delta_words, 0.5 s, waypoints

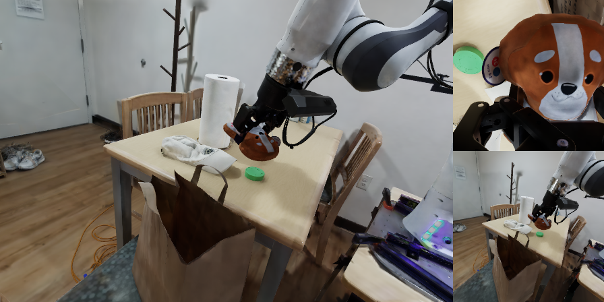R 91 197 536, -21 94 27, -79 0 -61, 78. Camera 395, 6 40 91, 99 -16 0

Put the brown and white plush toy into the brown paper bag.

R left 95 down 10 near 132 tipaway 0 close 39
